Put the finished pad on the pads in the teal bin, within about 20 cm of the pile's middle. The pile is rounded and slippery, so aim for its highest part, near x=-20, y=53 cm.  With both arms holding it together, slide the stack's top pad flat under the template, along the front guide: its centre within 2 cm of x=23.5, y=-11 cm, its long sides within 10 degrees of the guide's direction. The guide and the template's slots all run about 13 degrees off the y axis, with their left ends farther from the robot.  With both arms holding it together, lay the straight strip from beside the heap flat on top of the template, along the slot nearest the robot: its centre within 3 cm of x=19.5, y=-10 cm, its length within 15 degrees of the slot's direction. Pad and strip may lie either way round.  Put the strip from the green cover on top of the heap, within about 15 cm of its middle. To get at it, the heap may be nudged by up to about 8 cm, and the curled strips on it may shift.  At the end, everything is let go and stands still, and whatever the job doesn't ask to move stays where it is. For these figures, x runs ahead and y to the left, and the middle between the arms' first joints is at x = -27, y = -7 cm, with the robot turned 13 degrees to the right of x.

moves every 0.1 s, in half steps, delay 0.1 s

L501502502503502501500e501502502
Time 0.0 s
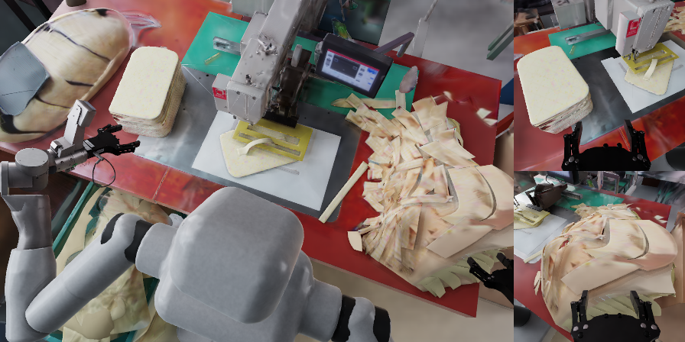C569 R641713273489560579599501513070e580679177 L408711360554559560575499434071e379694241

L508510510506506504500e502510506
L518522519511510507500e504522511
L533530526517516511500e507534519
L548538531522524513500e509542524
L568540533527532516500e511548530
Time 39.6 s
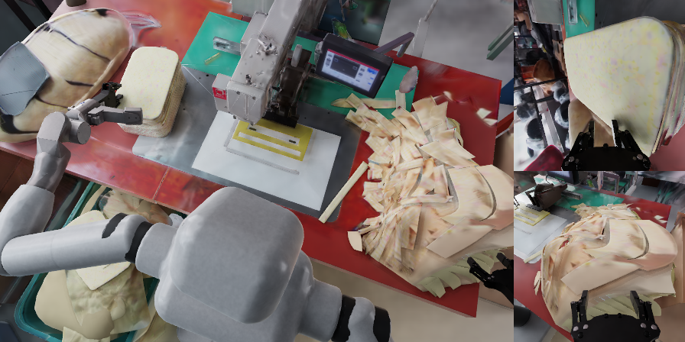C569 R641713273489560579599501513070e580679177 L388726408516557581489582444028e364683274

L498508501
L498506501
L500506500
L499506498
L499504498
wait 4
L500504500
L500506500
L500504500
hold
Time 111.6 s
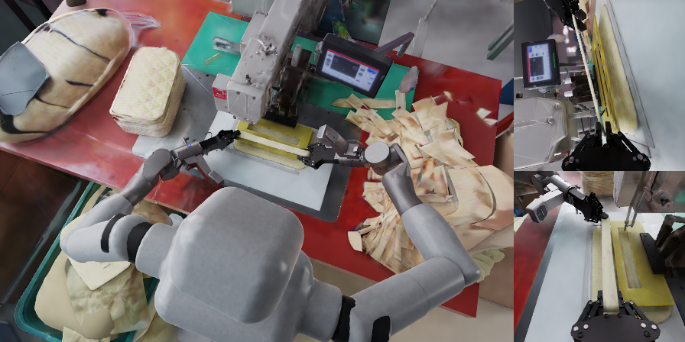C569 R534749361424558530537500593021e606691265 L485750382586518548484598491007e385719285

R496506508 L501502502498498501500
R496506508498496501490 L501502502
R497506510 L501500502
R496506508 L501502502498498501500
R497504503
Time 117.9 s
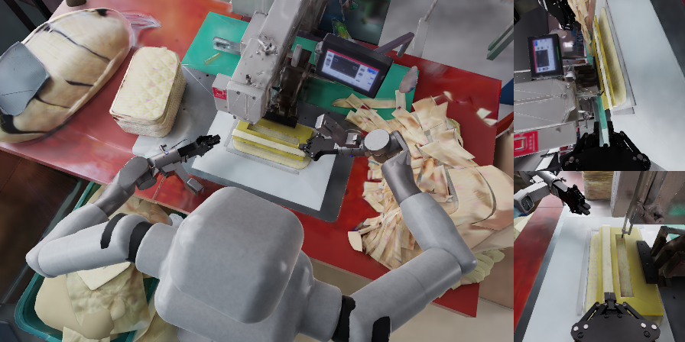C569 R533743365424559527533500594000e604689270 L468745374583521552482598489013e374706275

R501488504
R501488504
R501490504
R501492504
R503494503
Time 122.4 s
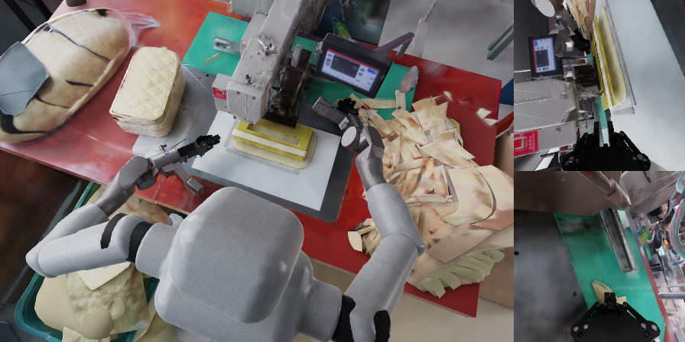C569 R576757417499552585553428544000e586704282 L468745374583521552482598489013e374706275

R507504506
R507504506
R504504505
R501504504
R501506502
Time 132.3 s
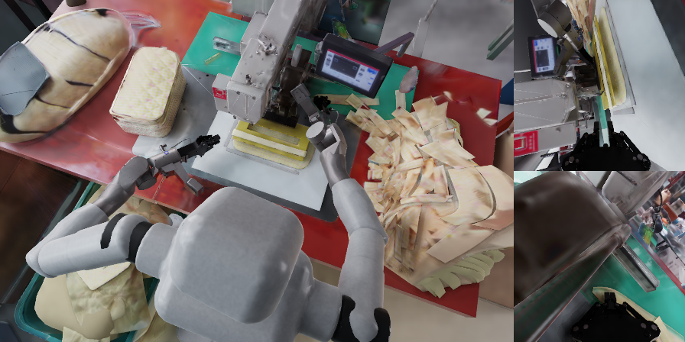C569 R555759423508549587580445524000e568712288 L468745374583521552482598489013e374706275

R499486496
R502478499
R511480507502500499514
R518482515506500498506
R527486520506500498505
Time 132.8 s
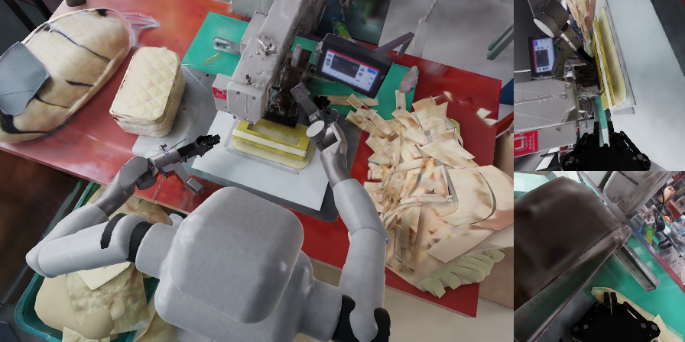C569 R555757422507550586580445525007e569711288 L468745374583521552482598489013e374706275

R528486517
R518486513
R514486514506500498500
R516488513
R516488513e507486508
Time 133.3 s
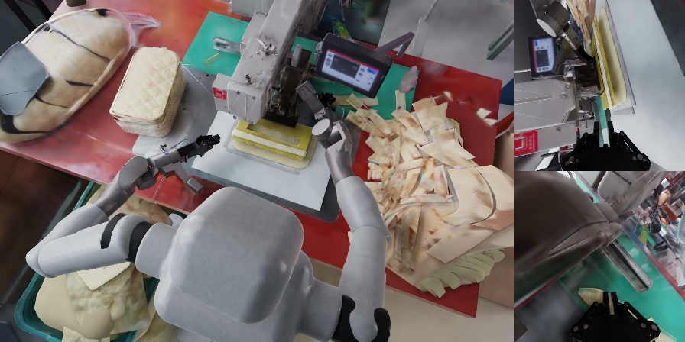C569 R559757425508549587579444524005e569710289 L468745374583521552482598489013e374706275

R516484513504500499506
R518482515505500496506
R519486512
R512488510
R509486512504498500500
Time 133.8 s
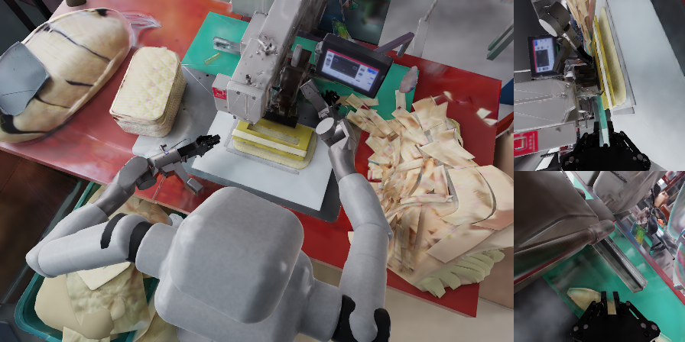C569 R563757427508547588579443524010e570708291 L468745374583521552482598489013e374706275

R509486512
R512488508
R510488509504500499500
R509488512
R508488510
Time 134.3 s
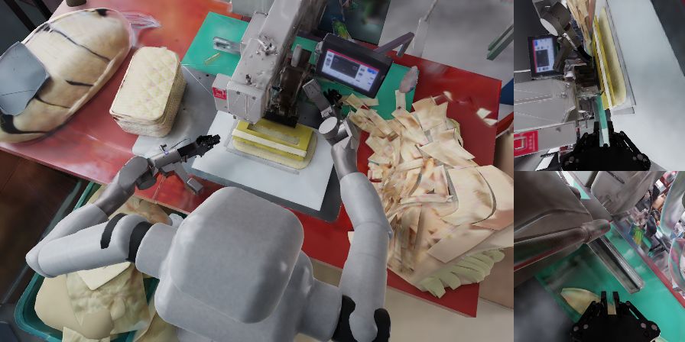C569 R565757428507546588578442523010e570707291 L468745374583521552482598489013e374706275

R508486510504500499506
R508486510504500499506
R508488510
R508486510
R508486510
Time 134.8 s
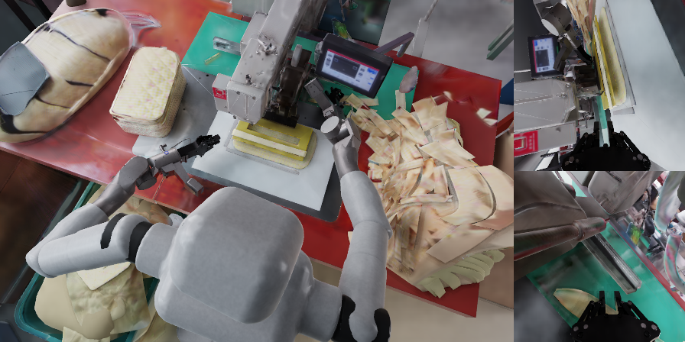C569 R567756429508545589578442523016e569706292 L468745374583521552482598489013e374706275

R508486510504500499500
R503488508
R502488506
R500488506
R500488506
R500488506
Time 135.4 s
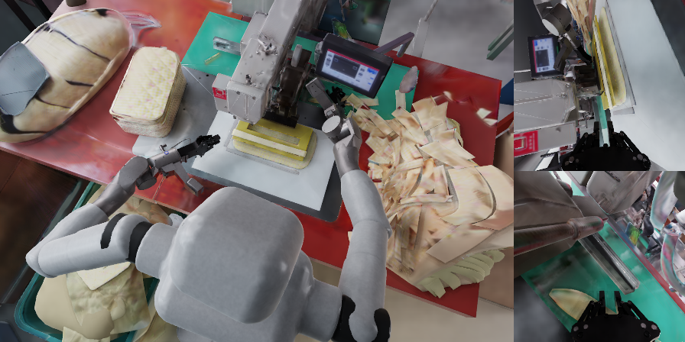C569 R568756430508545589578441523016e569706293 L468745374583521552482598489013e374706275

R501490504
R501496502
hold
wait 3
R492504503
R482508504
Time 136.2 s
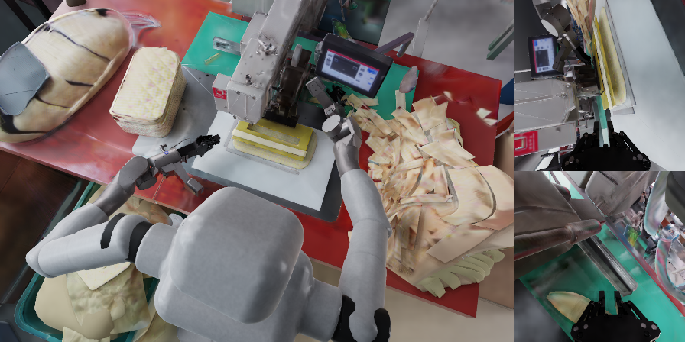C569 R568755430508544590578441522016e568706293 L468745374583521552482598489013e374706275

R476510505
R476510505
R486512503
R494512500
R502514499
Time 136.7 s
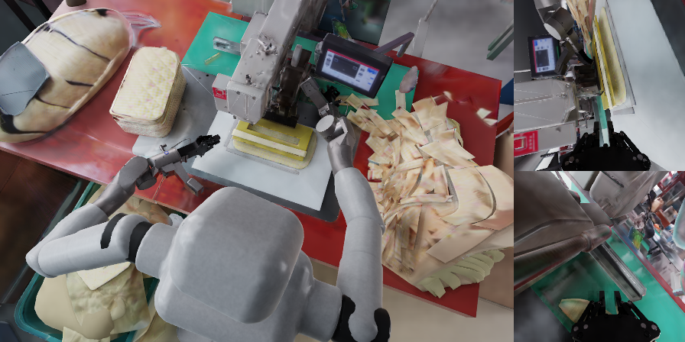C569 R563757431508544590578441522016e565706295 L468745374583521552482598489013e374706275

R500514500
R503510490495508504506
R506508481493518509506
R504508477493516511508
R498510477495512510505
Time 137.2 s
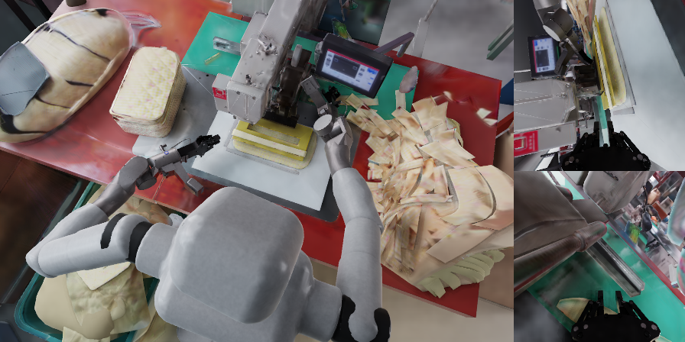C569 R564757430513545588581444517021e564706294 L468745374583521552482598489013e374706275

R500510477496512508506
R500510477495512508500
R500510477495512508506
R501510478496512508505
R500510477497512510507e507506491
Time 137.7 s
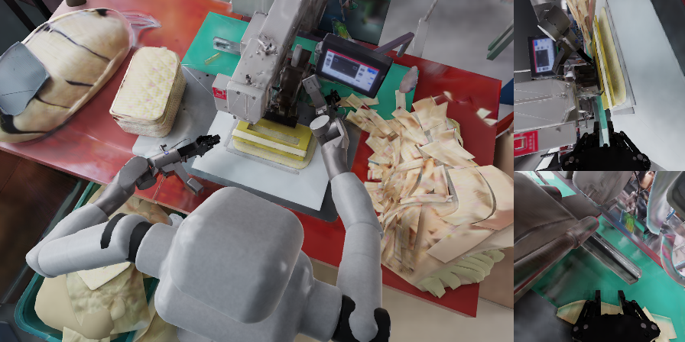C569 R565757425520549585586450508030e565710291 L468745374583521552482598489013e374706275

R500510477495512510505e510506492
R502510478494512507506
R501510478496512506500
R499512479496512508506
R499512479495512510500
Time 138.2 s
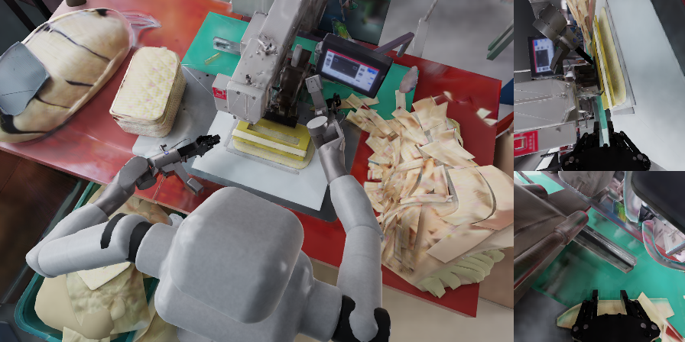C569 R566756421527552581590456498039e565712289 L468745374583521552482598489013e374706275

R499512479495514510505
R499512479496514508500
R498512477496514508505
R498512477495514510500
R499512479495514510505
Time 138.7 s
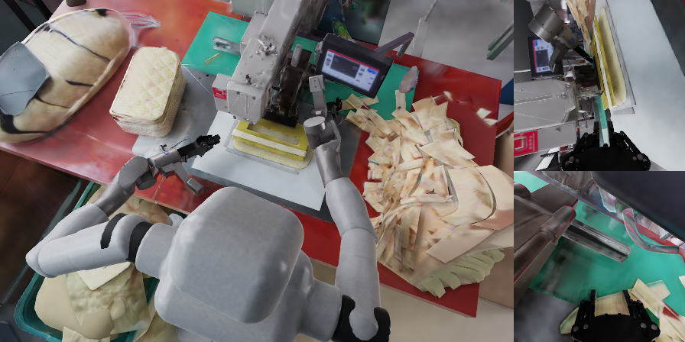C569 R567756417534555576592463487046e563714288 L468745374583521552482598489013e374706275

R499512479495514510500e495504498
R499512479497514510500e496502500
R501512480496514508500
R501512480496514508505
R499512481497514510505
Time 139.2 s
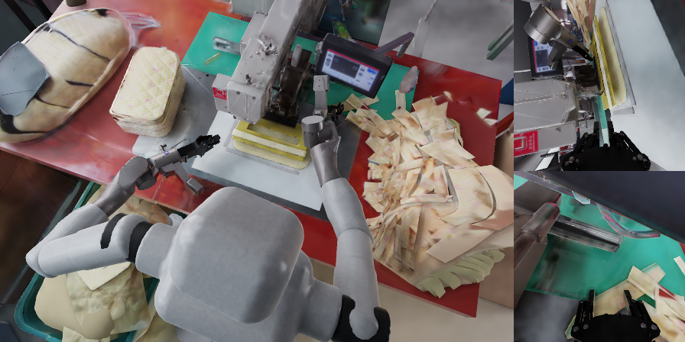C569 R568757413540559571592469474050e560715288 L468745374583521552482598489013e374706275

R499512481497514510506
R499514481496512508500
R499514479496512508500e499502498
R499514479496512508500e503502497
R503510484498508505500
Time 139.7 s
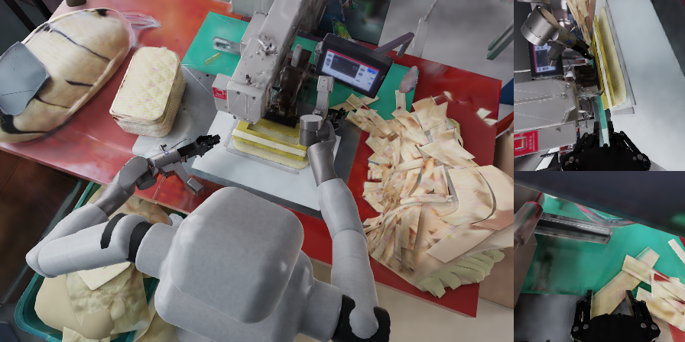C569 R569757409544562565590475463055e557716288 L468745374583521552482598489013e374706275

R501512485498508505500
R500512487498506505500
R498512488498506505500
R500512487498506505500
R499512485498506505500e508500499
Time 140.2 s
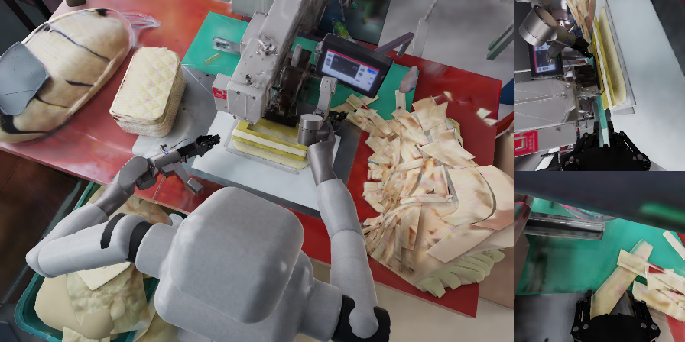C569 R570758407546563562588478458056e557717288 L468745374583521552482598489013e374706275

R499512485500508506500e512498498
R501510487500508504500
R502510489
R502512489497504503500
R502512489498508505500
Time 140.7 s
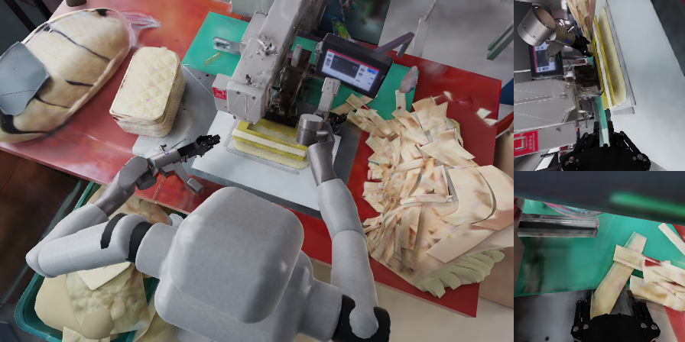C569 R570758405547564560586481452056e557716288 L468745374583521552482598489013e374706275

R503512486498508505500
R501512487498508505500e508498499
R503512484498508505500e511498500
R503512490
R502512493
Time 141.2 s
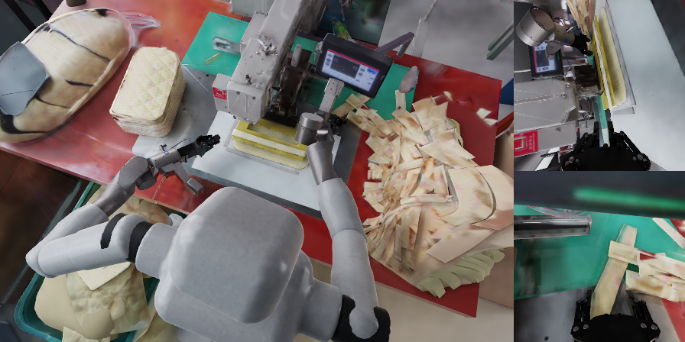C569 R571758403549566557583484447056e557716288 L468745374583521552482598489013e374706275

R502510493
R502510493
R502512495
R502512495
R502510495
R500510496
R500510496
R502510495
R502510495
R500510496
R500510496
R502510495
R498510494502506506500
R493508494503512509500
R491508493503514509500
R487506494503512509500
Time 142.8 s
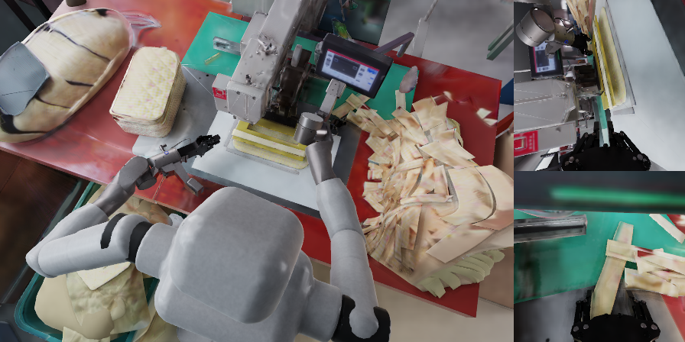C569 R571758402550567555580489441056e556716288 L468745374583521552482598489013e374706275

R485506495506510511500
R486504497506510511500e499498503
R487498499506512511500e500494506
R488494502507510508500
R492494503506506504500
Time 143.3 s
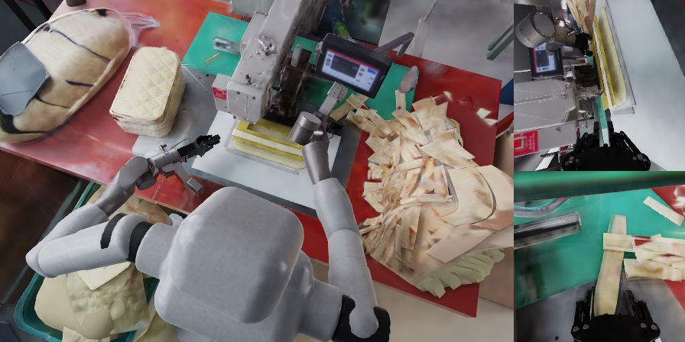C569 R568760401550568553574499433056e554716288 L468745374583521552482598489013e374706275

R494498502
R496504501
R497506503
R497502503500500500468
R496500501500500500468e508494504
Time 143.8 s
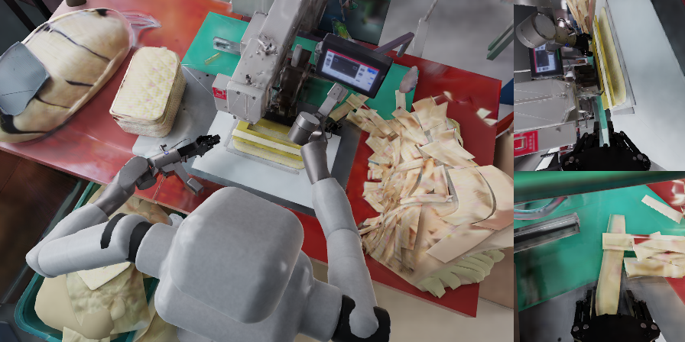C569 R568760401551568553573499432051e554716289 L468745374583521552482598489013e374706275

R494502502501498502478e508496504
R496500501500498500486
R496502501500500500486
R496502501500500500486
hold
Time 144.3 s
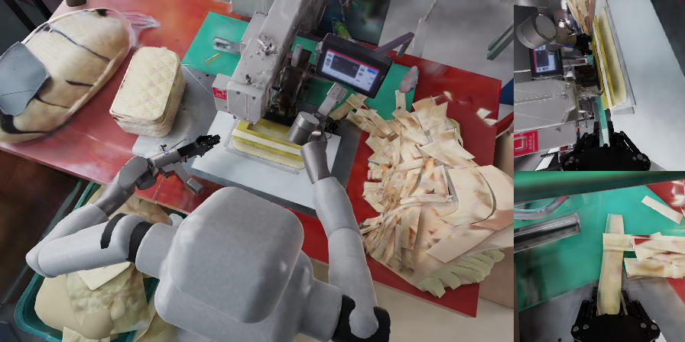C569 R568760401551568553573499432039e555716289 L468745374583521552482598489013e374706275

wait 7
R489500500499490503490
R480498499499482503490
R482498496500478500490
R482498498501478497490
R480498497501478497490
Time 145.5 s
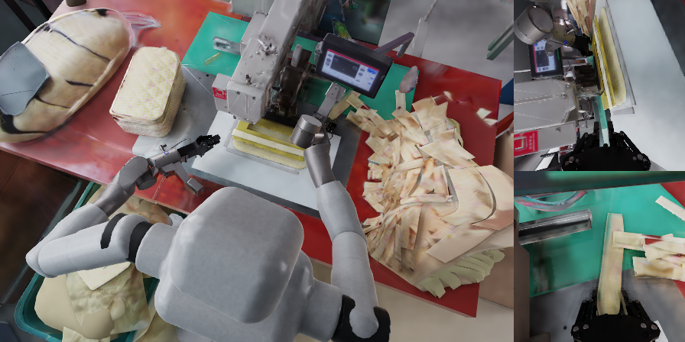C569 R564760402542569559581500441039e558718286 L468745374583521552482598489013e374706275

R480498497501478497490
R488490492499488498490
R493484488e516498496
R494478489e514498497
R497472492
